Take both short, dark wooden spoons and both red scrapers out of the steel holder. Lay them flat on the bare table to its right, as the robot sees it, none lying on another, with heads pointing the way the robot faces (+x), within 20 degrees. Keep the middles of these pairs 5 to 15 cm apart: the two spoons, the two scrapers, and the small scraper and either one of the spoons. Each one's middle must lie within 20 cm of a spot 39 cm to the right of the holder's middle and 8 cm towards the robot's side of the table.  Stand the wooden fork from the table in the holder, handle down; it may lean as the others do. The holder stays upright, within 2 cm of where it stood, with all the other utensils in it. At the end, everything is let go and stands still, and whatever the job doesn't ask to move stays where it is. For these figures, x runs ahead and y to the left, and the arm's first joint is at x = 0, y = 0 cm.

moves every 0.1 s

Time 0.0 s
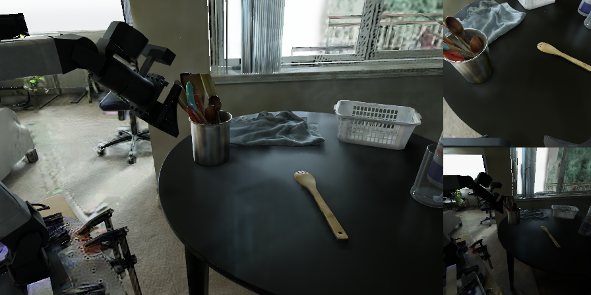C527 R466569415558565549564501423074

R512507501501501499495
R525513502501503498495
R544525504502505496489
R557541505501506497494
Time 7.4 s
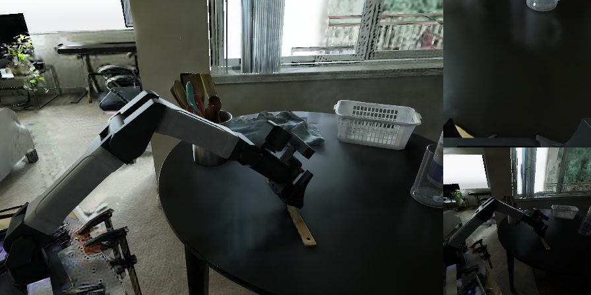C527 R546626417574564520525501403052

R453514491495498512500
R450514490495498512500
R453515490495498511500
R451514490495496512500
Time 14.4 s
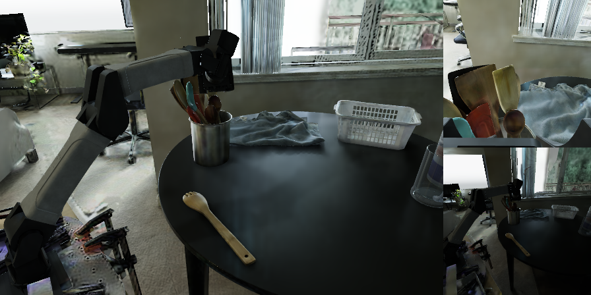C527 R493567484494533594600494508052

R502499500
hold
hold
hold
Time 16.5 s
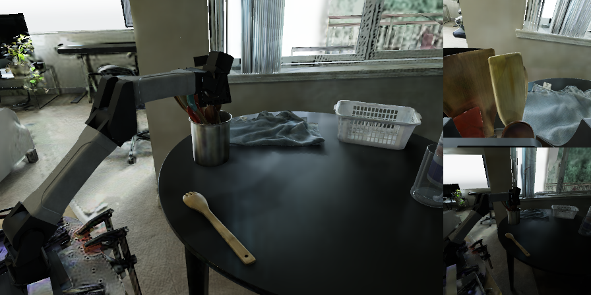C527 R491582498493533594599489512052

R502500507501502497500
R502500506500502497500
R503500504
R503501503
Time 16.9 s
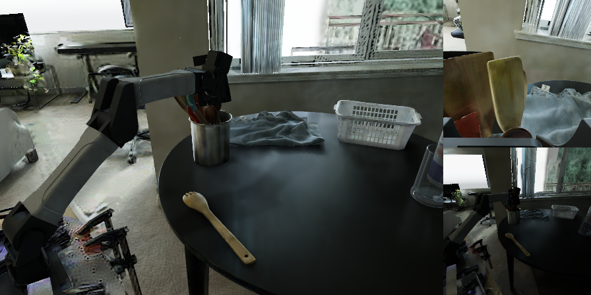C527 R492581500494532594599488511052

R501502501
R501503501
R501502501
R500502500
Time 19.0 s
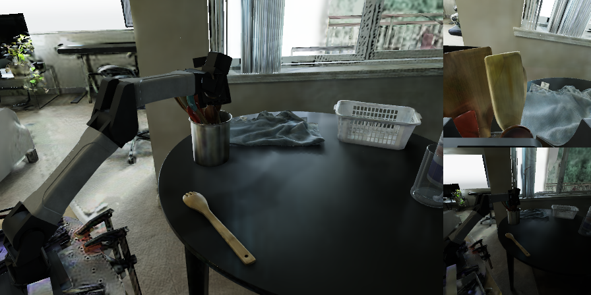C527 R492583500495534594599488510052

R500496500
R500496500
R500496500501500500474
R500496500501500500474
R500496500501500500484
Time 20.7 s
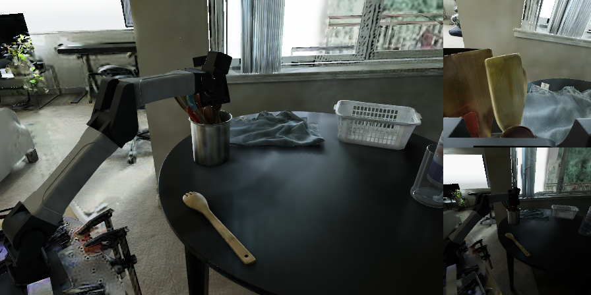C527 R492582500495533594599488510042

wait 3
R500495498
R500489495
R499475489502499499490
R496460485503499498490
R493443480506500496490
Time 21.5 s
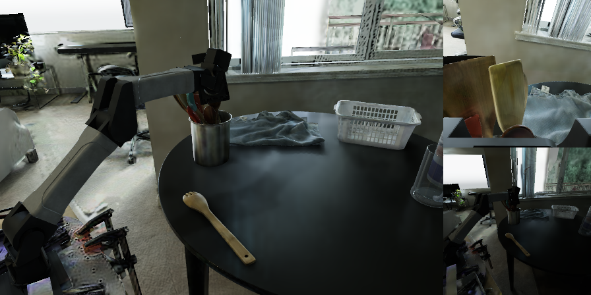C527 R491580500494532595599487511041

R491430477508500494490
R490426476510501493490
R491429479511501492490
R492440481510501493490
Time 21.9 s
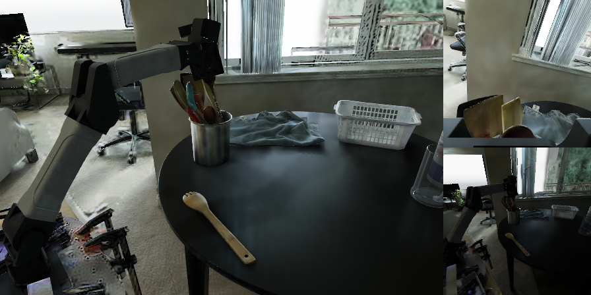C527 R487553493496521598597477509041

R494448482509501495490
R496460485507501496490
R497467486505501497490
R498478489503501499490
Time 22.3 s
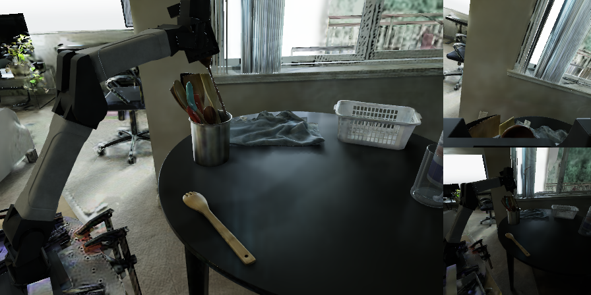C527 R485539489497512599595470507041

R499485491502501499490
R501491493
R502493494
R502494494
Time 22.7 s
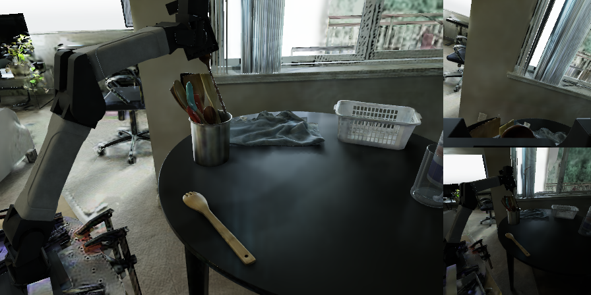C527 R484537489496511599595470507041

R502495495
R502495495
R502495495
R501495495
R501496496
R500499498
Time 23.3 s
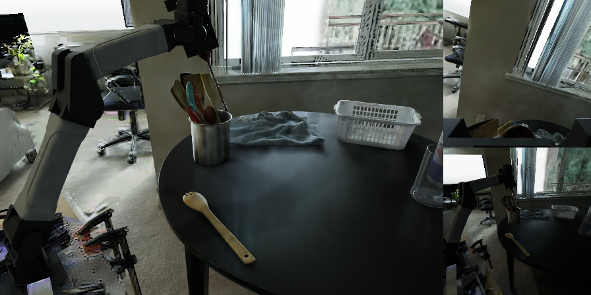C527 R484534487497510599595469506041

R501504500
R501507501
R502508501
R501506501
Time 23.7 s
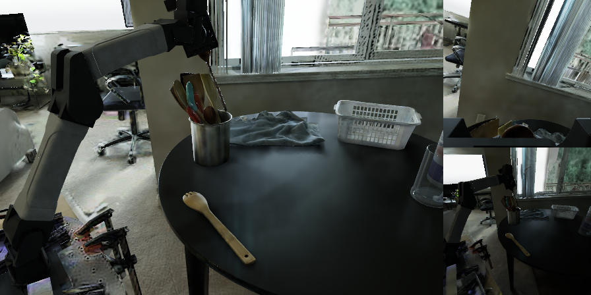C527 R484535487497510599595469506041

R501504501
R501503501
R501503501
R501503501
R501503501
R500502501
R501503501
R500502501
R500502501
R500502501
R500502501
R500502501
R508502489499503502490
R515502477498506504490
R527504458497511506490
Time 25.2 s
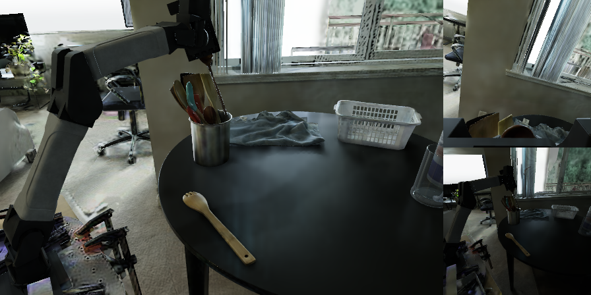C527 R487539485500513599596473504041

R535498442497515506490
R536495434498517506490
R534495434499517504490
R530504438499515505490
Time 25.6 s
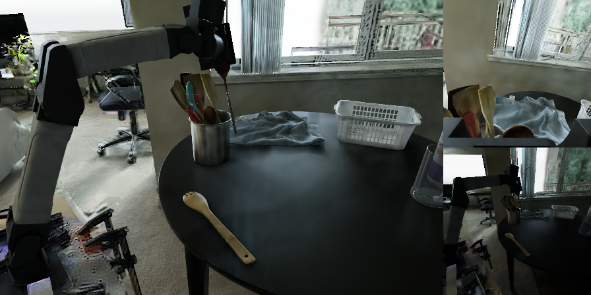C527 R500543464517519597597481487041

R530511443499514505490
R532516445499514505490
R533516444499514504490
R533514443499515503490
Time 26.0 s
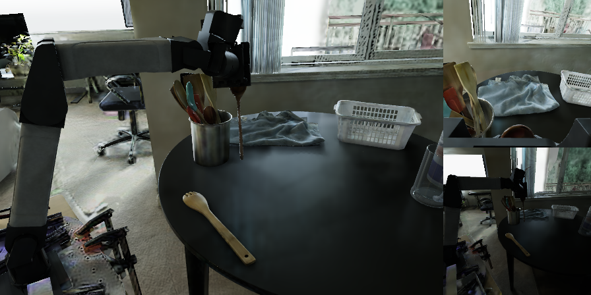C527 R511553444531526592595489471041

R532510443499515502490
R532508444499514502490
R532508444499514502490
R532511444498514503490
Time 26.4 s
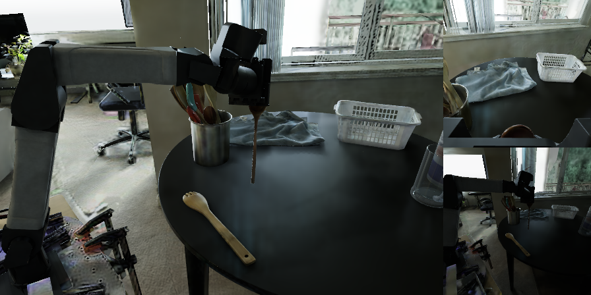C527 R522558425544529585589493456041

R532520444497514505490
R533527444496514507490
R535534445496514509490
R537539444495514510490
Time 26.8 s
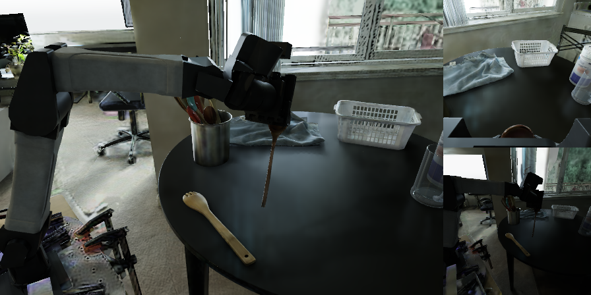C527 R531564406556534576581497442041

R538537444495514509490
R537533443495514507490
R537529443495514506490
R538530445495514506490
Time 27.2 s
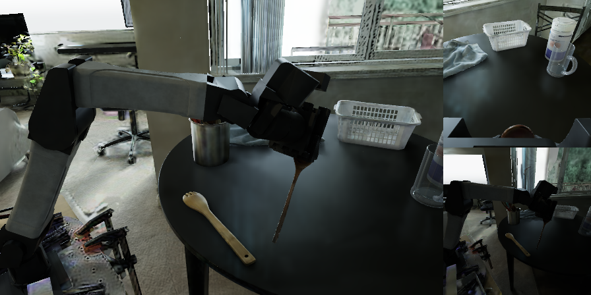C527 R541573389563541566572501431041

R539532447495514507490
R538539470496510506490
R537546493497506505490
R534550514498503504490
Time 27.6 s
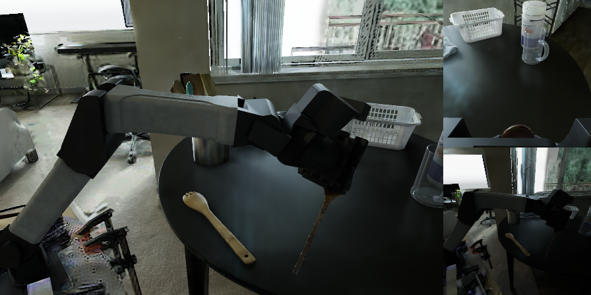C527 R554582375569546555562500422041

R533550527499501503490
R530549532
R528552530
R524556523
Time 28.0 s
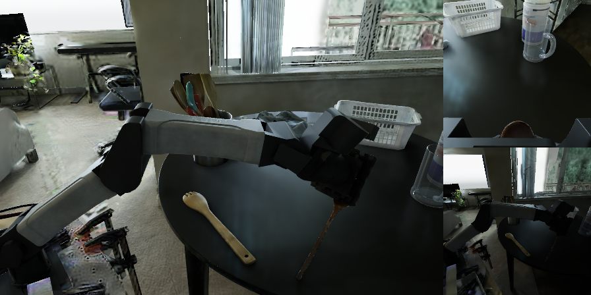C527 R564595383569548555562500422041

R520559516
R515559510
R512558507
R509551506
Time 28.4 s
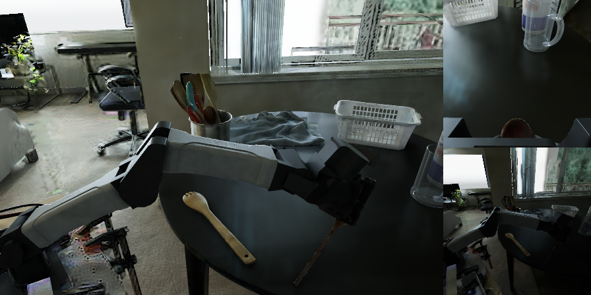C527 R568612386568549554562501421041

R507547507
R504544507
R503543507
R501535506
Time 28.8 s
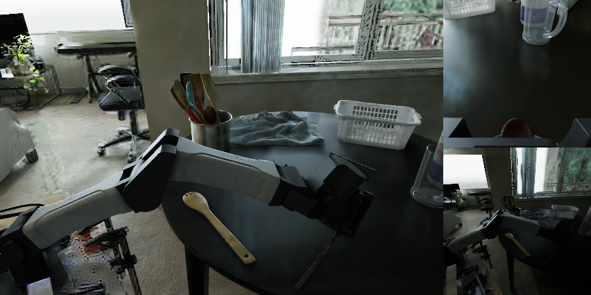C527 R570620386569549554561501421041

R501527505
R500520505501499501519
R500517505501499501519
R500517505501499501516
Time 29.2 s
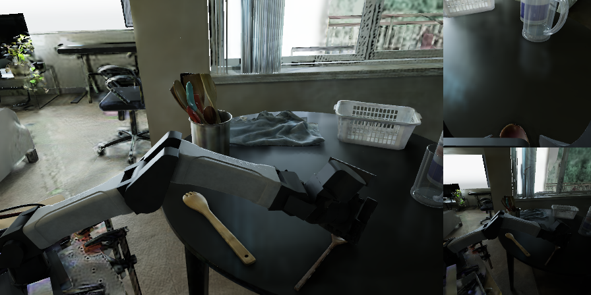C527 R570622386569549554561500421060

R500517505
R499514505
R498508505
R499500505
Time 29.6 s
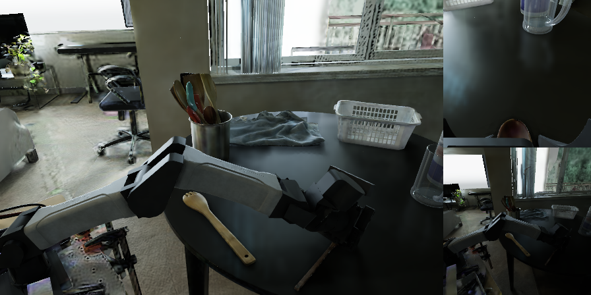C527 R570627387568550554561502421059

R500495504
R500496503
R499497501
R500497500
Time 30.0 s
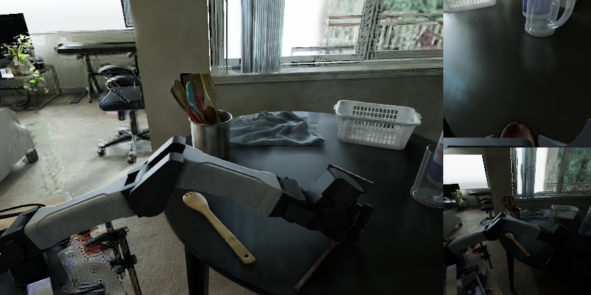C527 R570627388568549555562502421059

R500498499
R500498499
R500498499
R500498499
R500498499
R500498499
R500498499
R500498499
R500498499
R500498499
R500498499
R500498499
hold
hold
hold
R500498499
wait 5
R500493500
R499488499
R498476498
R497464497
R487448504502496496500
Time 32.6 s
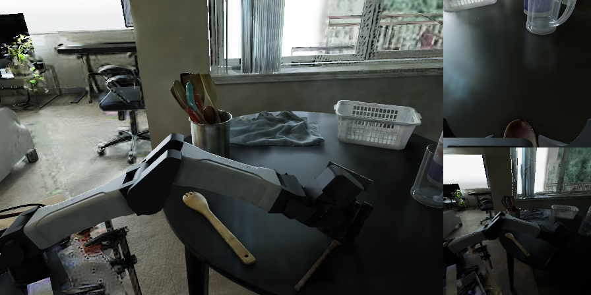C527 R568624388566551555562504422059

R478437512504493493500
R464443527507487490500
R461451538510482485500
R457462547513479483500
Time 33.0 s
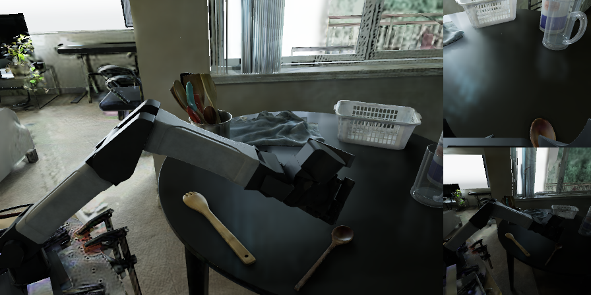C527 R557611391563546562568506427059

R456468555514477482500
R454468558514476481500
R454462557515476480500
R454454555515477478500
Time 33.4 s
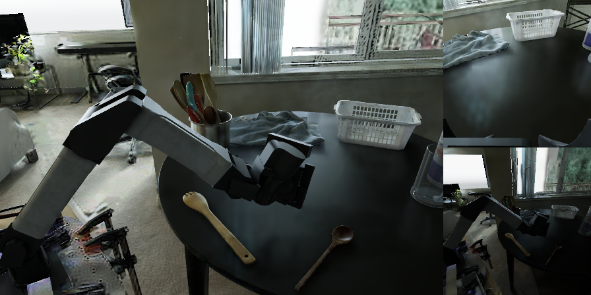C527 R538608409549530582584508446059

R454451553516478478500
R452452553516478478500
R450455552515478479500
R448458551515479481500
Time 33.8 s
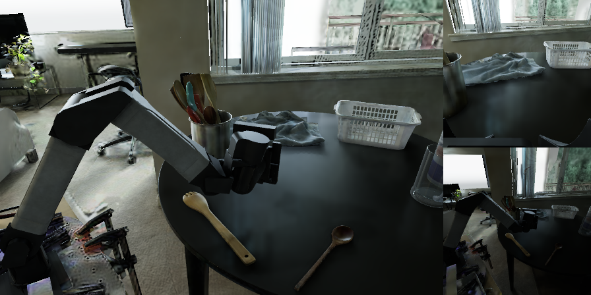C527 R524600423536514592593501464059

R446459550514480482500
R445459549514481482500
R445460548514481483500
R448461545514483483500
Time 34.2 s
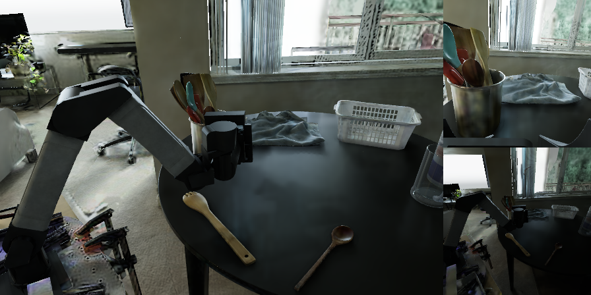C527 R505592441514498599599492486059

R451464541513484485500
R459469532512487487500
R465473526510489489500
R476480517508493491500
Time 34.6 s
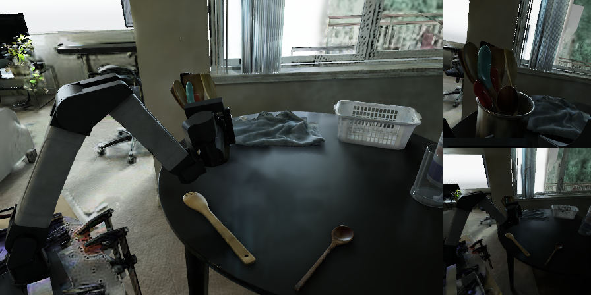C527 R492585453499488599598482499059

R483486511506495494500
R490492506504497496500
R495495503503499497500
R496498502502499498500
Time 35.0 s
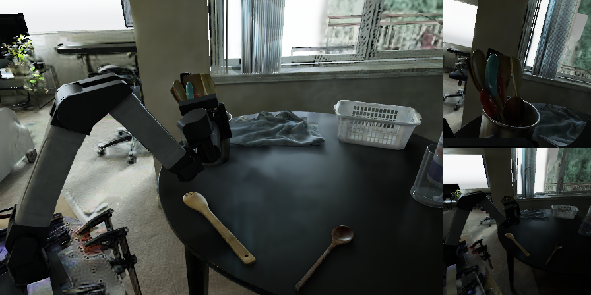C527 R490582454496485599598479501059

R497499502
R497499502
R497500503
R497501502
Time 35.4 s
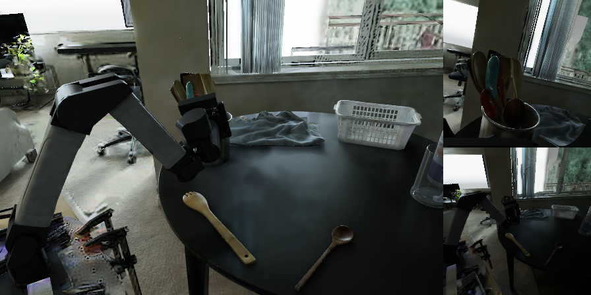C527 R489581455495484599598478501059

R498502502
R499503501
R501504501
R501504500
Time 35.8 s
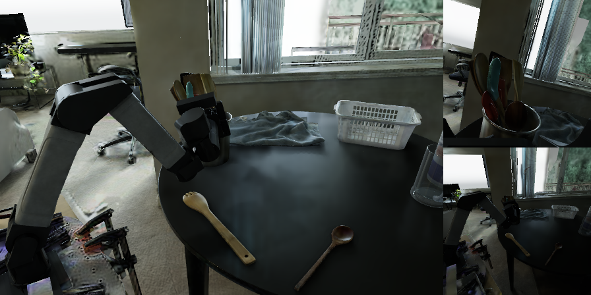C527 R489581455495483598597477501059

R501504500
R501504500
R501504500
R501504500
R501503500
R500502500
hold
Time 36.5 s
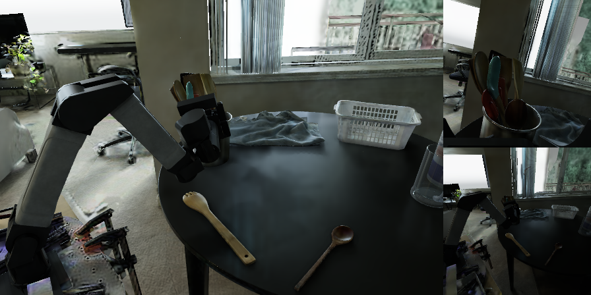C527 R489582455495484599597477501059

hold
R500500504
R500501507
R499501514
R500500519500502501500
R502497521
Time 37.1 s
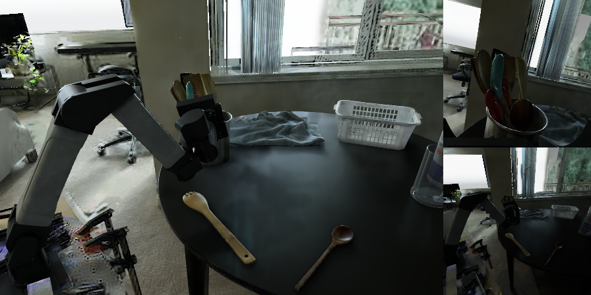C527 R487583459493484599598480503059

R505493521501503499500
R508491519501503498500
R509492517501504498500
R508493517500504499500
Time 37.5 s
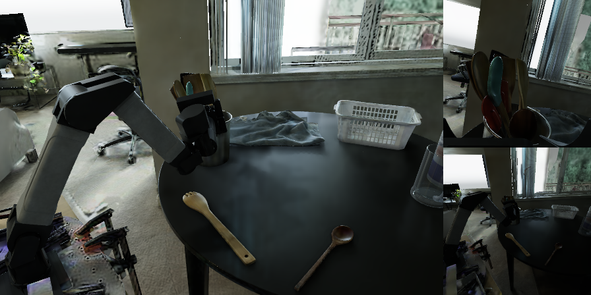C527 R486582464494484599598479503059

R507494517500503499500
R507494517500503499500
R507494516500503498500
R507494514500503498500
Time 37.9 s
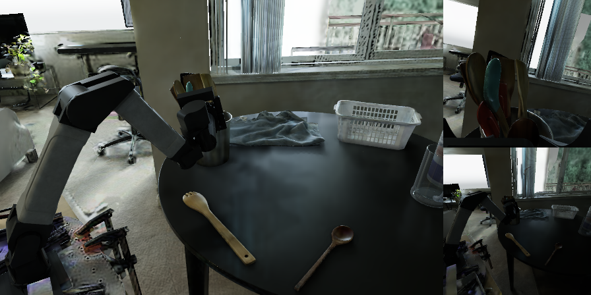C527 R486582469494485599598480502059

R507494512
R507494509
R507495507
R507495505
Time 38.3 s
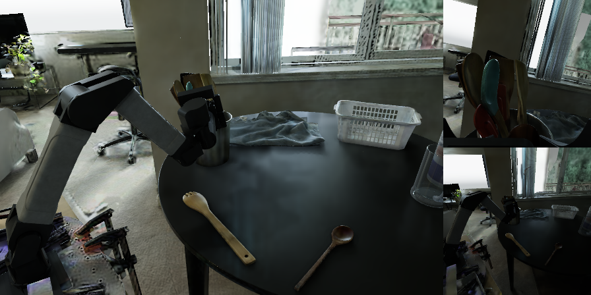C527 R487581471495485599598480502059

R506495504
R506495504
R506495504
R505495503
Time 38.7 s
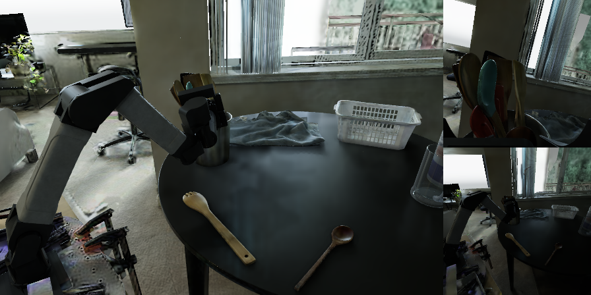C527 R487581471496485599598479501059

R503497501
hold
hold
hold
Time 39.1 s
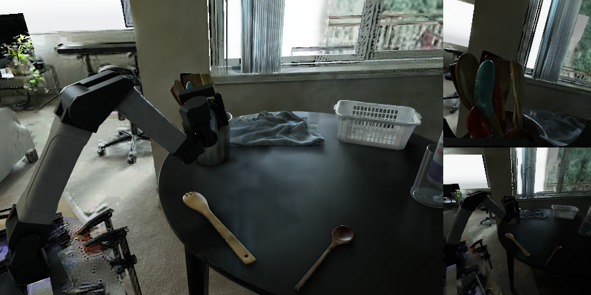C527 R488580472496485599598478500059

hold
R500499500501500500465
R500499500501500500465
R499499500501500500479
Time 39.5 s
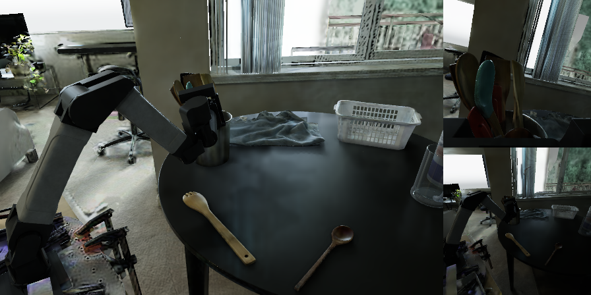C527 R488581472496485599598478500038

R500499500501500500487
R500499500501500500487
R500499500501500500487
hold
hold
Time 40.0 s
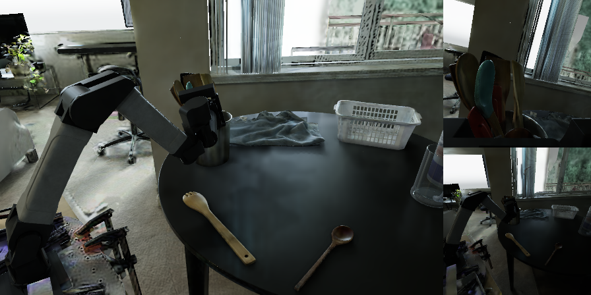C527 R488581472496484599598478500038

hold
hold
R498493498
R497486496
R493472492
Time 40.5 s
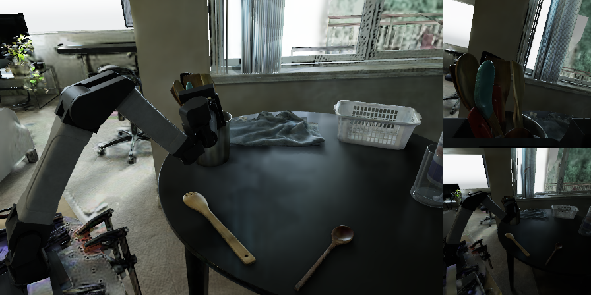C527 R488580472497484599598478500038

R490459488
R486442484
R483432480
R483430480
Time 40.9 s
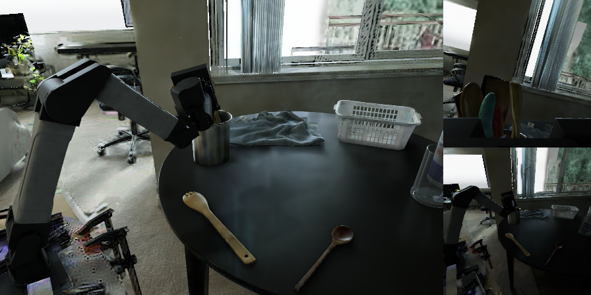C527 R485564469496481598597475499021

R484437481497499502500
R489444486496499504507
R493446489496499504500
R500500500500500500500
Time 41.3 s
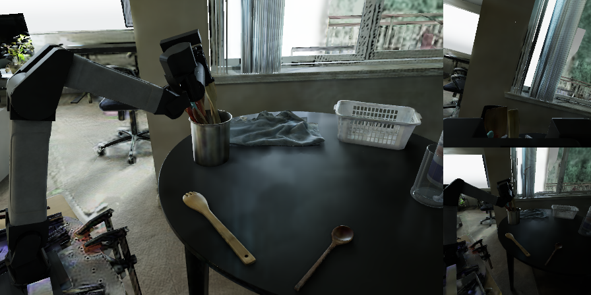C527 R482545467496480598596473499023

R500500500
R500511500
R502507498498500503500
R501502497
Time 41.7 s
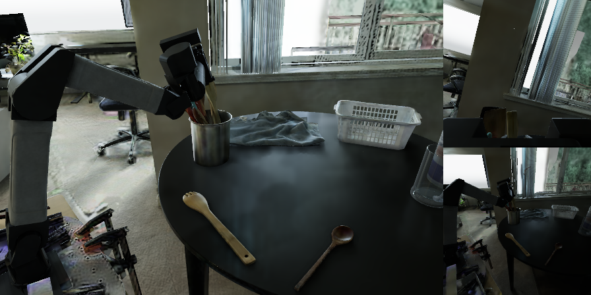C527 R483546467496479598596473498023

R501502497
R498507495498505502505
R495513493498509502505
R489523489498515502511
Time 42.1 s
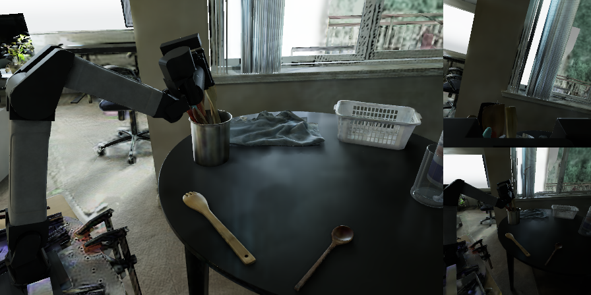C527 R483550467502481598597476494030

R482523487498520501507
R481519487499523498511
R485515486500526496506
R490517486500528495509
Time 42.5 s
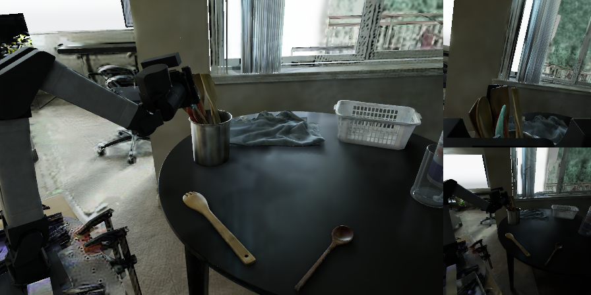C527 R475560465518485597596479480043

R494522485500530496500
R496525486500530496506
R497525487501530496500
R500522487501529496500
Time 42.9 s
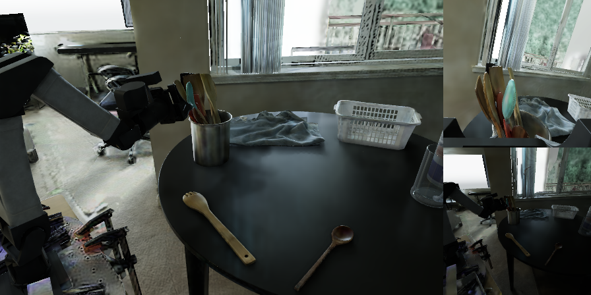C527 R469573464543489589587478455048

R502522489501527496500
R505523490500524497500
R506525489499520498500
R506517489499516498500
